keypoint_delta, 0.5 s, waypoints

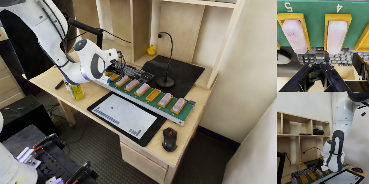R -119 527 808, 38 77 51, -81 1 59, 46. Camera 632, -1 64 77, 100 1 0

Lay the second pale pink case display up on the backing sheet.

R492535473503498502495497507
